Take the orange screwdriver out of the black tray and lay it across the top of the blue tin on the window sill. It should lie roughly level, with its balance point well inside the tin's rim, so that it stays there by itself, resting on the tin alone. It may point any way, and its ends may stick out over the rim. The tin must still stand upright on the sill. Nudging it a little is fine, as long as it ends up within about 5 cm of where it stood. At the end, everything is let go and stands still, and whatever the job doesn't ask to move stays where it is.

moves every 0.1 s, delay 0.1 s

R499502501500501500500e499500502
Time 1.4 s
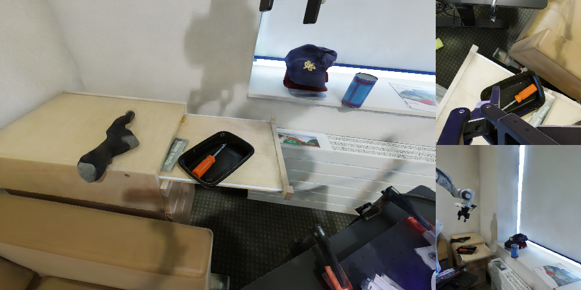C541 R528512336494595468410481461090e597418261

R495509505501504498500e496500506
R490519511502508497500e492501513
R482532518503513494500e486502522
R476544523504518492500e479504531
R472556526505521490500e473507537
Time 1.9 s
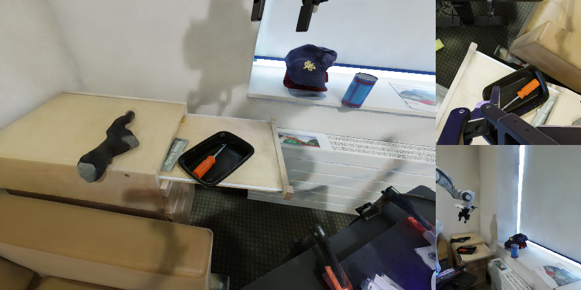C541 R524518339493595471406484471090e594419265

R469565529506524489500e468510542
R466573528507527489500e462514544
R463578526508528489500e458518544
R462581523509529489500e454522543
R463583520510529490500e451526540
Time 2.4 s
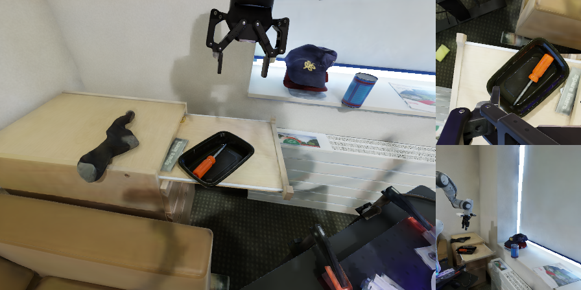C541 R512545347497598480400497502090e582423279

R465582518510529492500e450529536
R467579515510527494500e451532532
R470575512510525495500e453533528
R473568509510523496500e456533523
R476560506509521497500e460532518
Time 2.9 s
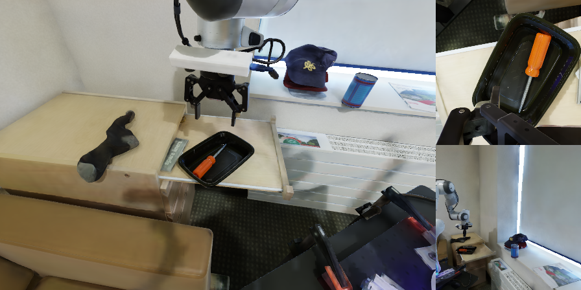C541 R501575349499600492406502535090e566433290

R480550504508517498500e466528513
R484538505506514499500e473523509
R488525506505509499500e481517506
R492512509504506499500e489510503
R495504510503503500500
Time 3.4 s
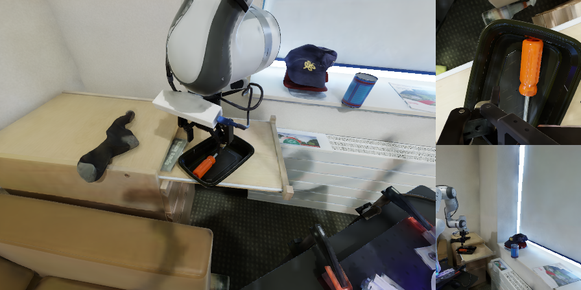C541 R496590347500600498413501549090e557440294

R497499509
R498498508
R498498507
R498498507
R499499506
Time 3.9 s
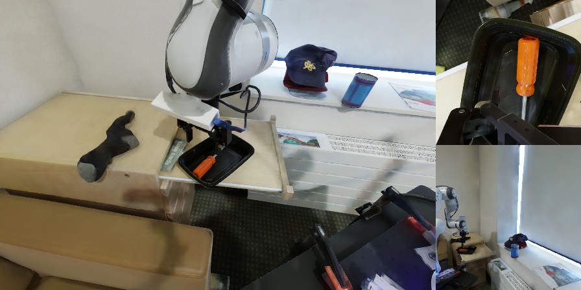C541 R495590349500600499414500550090e556441294

R499500504
hold
hold
hold
hold
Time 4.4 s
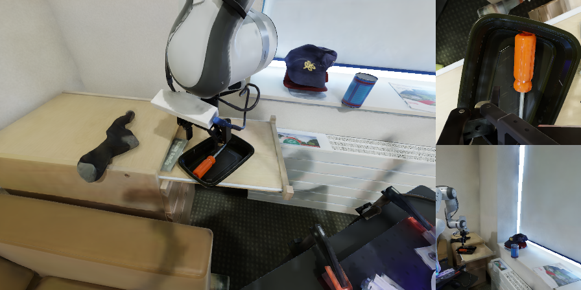C541 R495590350500600500414500551090e556441294

hold
hold
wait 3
R503514496500500500465
R505525494500500500465
R507533492500500500468
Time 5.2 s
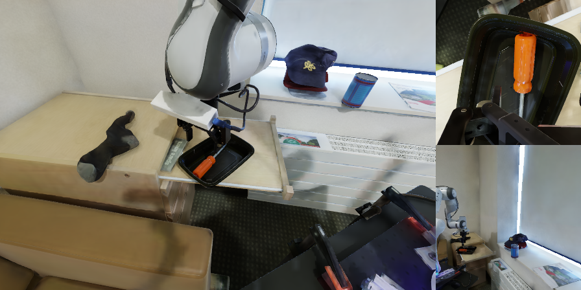C541 R495592349500600500414500551077e555443295

R507529492500501500478
R506526493499501500483
R504520495499501500493
R502516497500500500495
R500514498
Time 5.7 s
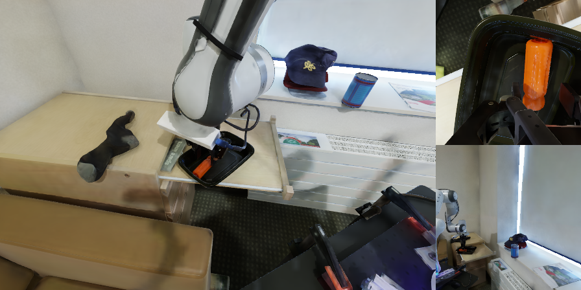C541 R497602348501600500414501551050e551448298

R499512499
R498511499
R498510500
R499510500
R499510500
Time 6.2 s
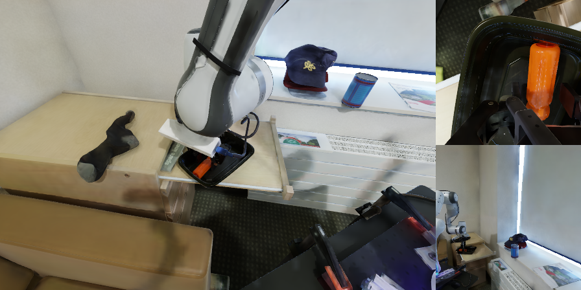C541 R497606347501600500414501551050e549450299

R499507500
R499504500
R498501500
hold
hold
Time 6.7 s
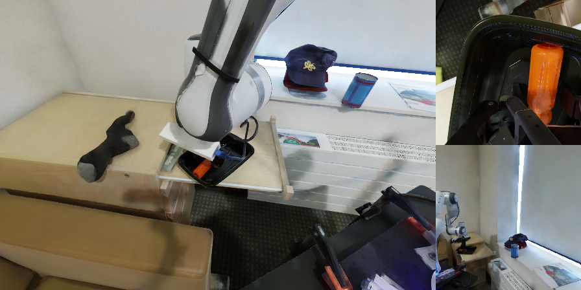C541 R497608347501600500414500551050e549452299

hold
hold
hold
R500500498499501501460
R500500498499501501460
R500500498499500501460
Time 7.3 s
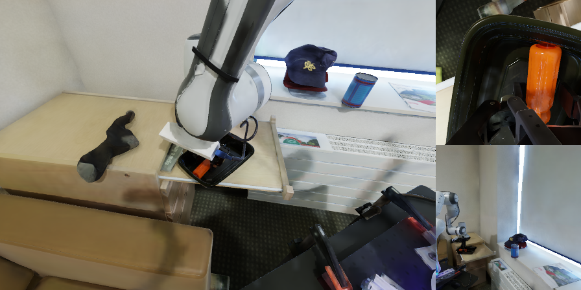C541 R497608348501600501414500551038e549452299

R500500498499500501462
R501500499499500501471
R501500499499500500471
R501500499499500500471
hold
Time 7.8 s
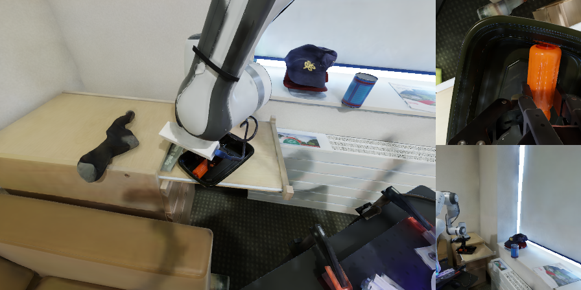C541 R497608347500600500414500551029e549451300

R501482499
R501463499
R503440499
R506421499
R517410501499498499490
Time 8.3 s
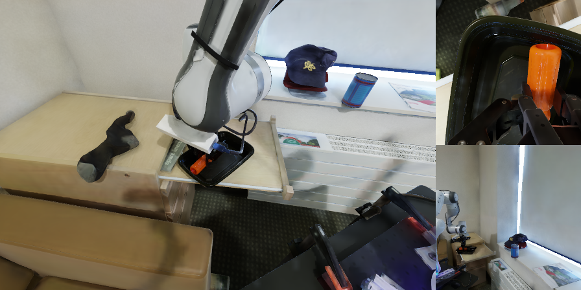C541 R495599349499600500414499552029e553447297

R520430499
R529432501500497498490
R539437505500496498490
R547434510500495498490
R553430515500495498490
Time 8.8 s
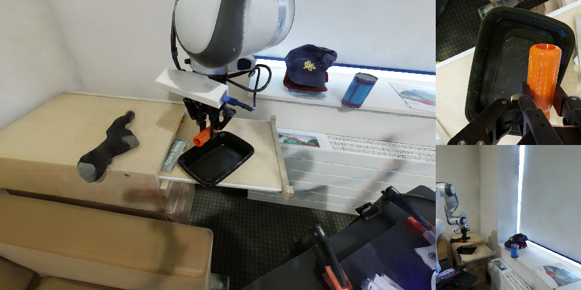C541 R501576352498600500413498549029e565433289

R556428516500494498490
R557428516500494498490
R556429514500493498490
R551437512500494498490
R546444509500494497490
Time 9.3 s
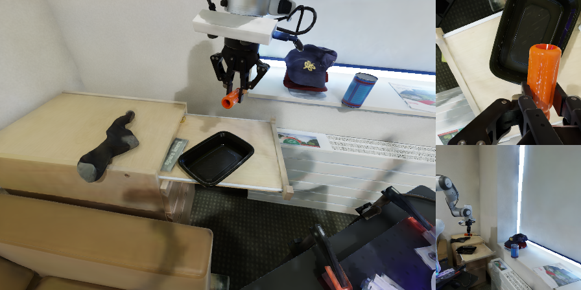C541 R517552362498600500410498544029e579424282

R533462503500496497490
R522477499500497497490
R515489496500498497490
R512495496500498496490
R511496497500498496490
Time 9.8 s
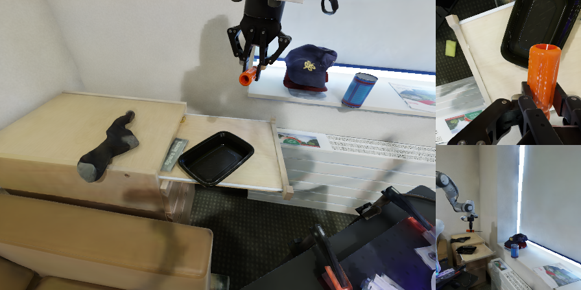C541 R523544363497600499409498542029e586421277

R510495498501498497490
R508494499
R506494498
R504496498
R501498498
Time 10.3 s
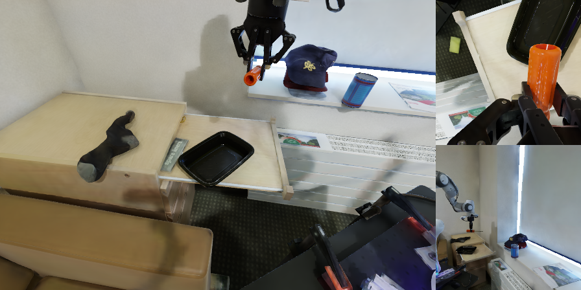C541 R526543363500600500409500540029e587421276

hold
hold
hold
hold
hold
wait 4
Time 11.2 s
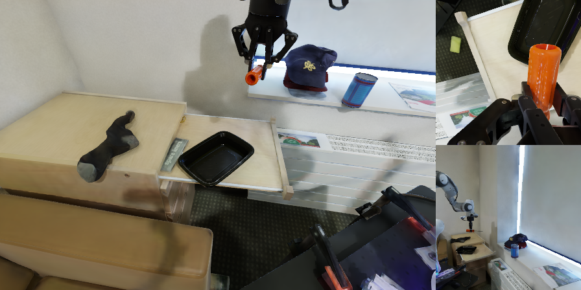C541 R526542362500600500409500540029e587421276

hold
R501501505e498501503
R507500514500499500490e497502507
R518499529500497499490e497504512
R531498547500495499490e496506520
R545498564500493499490e495509529
R559500576499491499490e496512537
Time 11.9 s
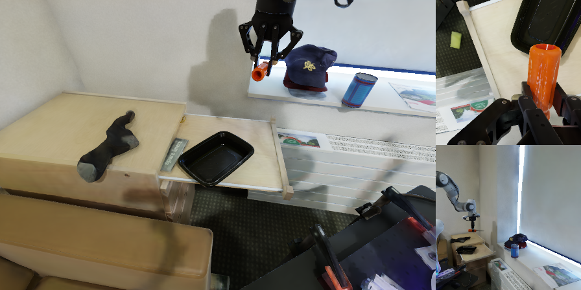C541 R534541371500600502408499539029e588422279

R571501582499489499490e499514543
R583502584498488499490e503517548
R593503582498487500490e509520551
R601505578497486500490e515522552
R606506571497486501490e521524552
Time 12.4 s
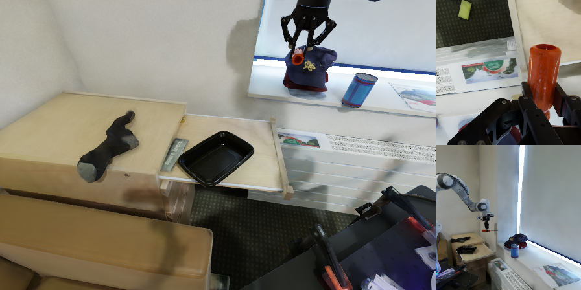C541 R569540400502600503404501528029e591426291

R609507563497486502490e526525550
R608508554498487502490e531526546
R602508544498488503490e533525541
R592508535498489504490e533524535
R577507527498490504490e531522529
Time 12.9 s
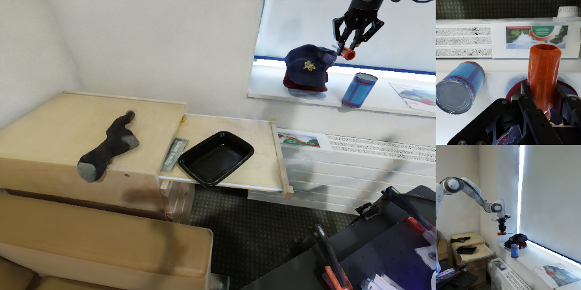C541 R614542417504600502401504516029e601432304

R558506521499491505490e526519523
R535505516499493505490e519515518
R513504513499495505490e512511513
R498502511500497505490
R491501509500497505490
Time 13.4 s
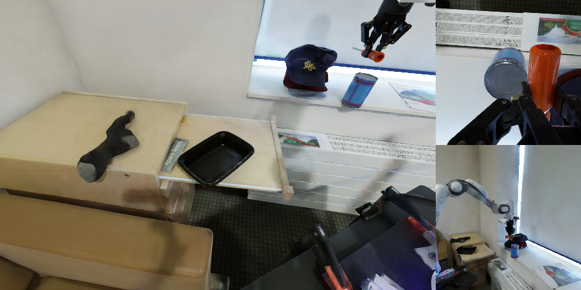C541 R632544421504600501401504510029e608436309

R492501507500498505490
R494501506500498505490
R496501505500498505490
R497501505500498504490
R498501504
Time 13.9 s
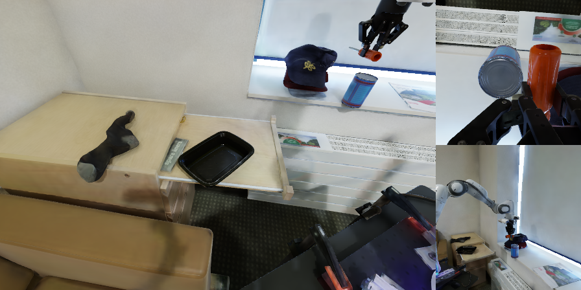C541 R630544422501600501400501508029e608436310

R499501503
R498501501
hold
hold
hold
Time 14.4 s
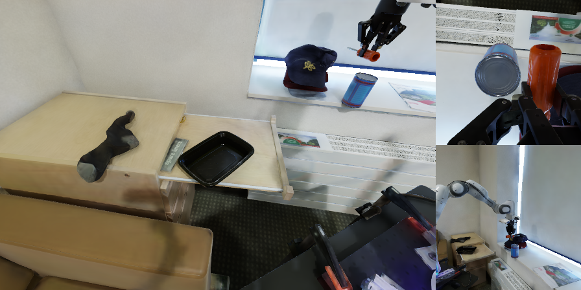C541 R630544423500600501400500507029e609437311

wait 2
R512507493498501500490
R523516487
R522516488
R525521486497500500490
R522522487
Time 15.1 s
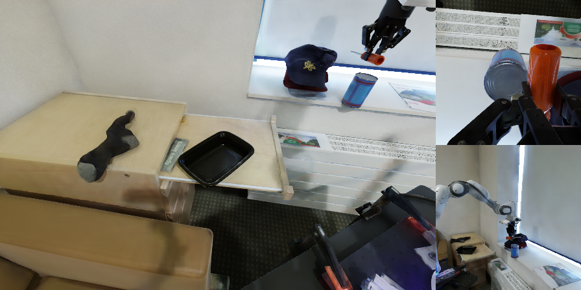C541 R636548420499600499400499508029e611438311

R520521487498500500490
R517518489
R512517492
R508516495500500499490
R505516497
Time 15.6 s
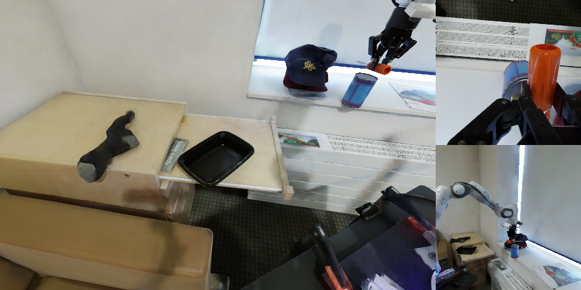C541 R641554416498600495400499508029e613440313

R504515499
R504514499
R505514499
R505513499
R505512499
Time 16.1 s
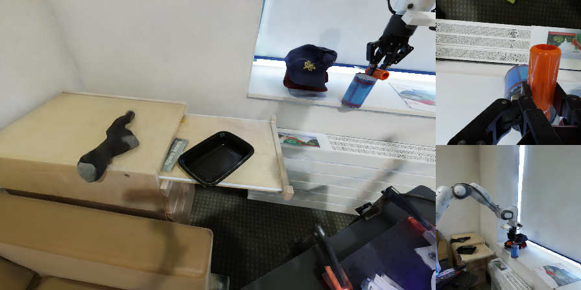C541 R641558416498600494400499508029e613442314

R504509499
R504506499
R504504499
R504503499
R502502498
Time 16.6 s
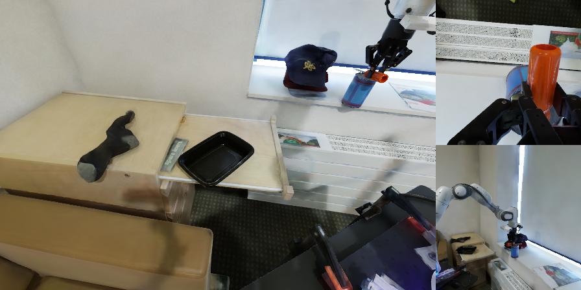C541 R642560416499600495400499508029e614442315

R500501498
R499500497
R499500497
R499500497
R499500497
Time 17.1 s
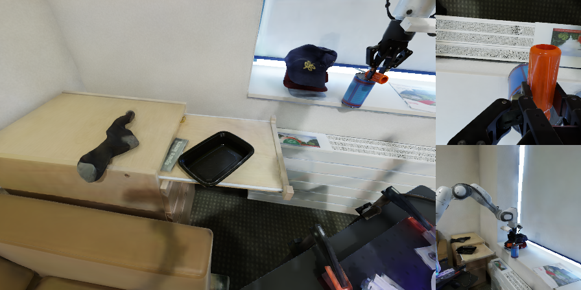C541 R643560416500600496400500508029e613442315

R499500498
hold
hold
hold
hold
R499500500500500500514
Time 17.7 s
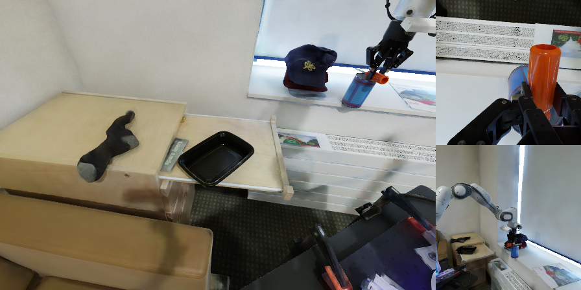C541 R643560415500600496400500508029e613441314

hold
hold
R500499501500500500496
R500498502500500500490
R501498502500500500491
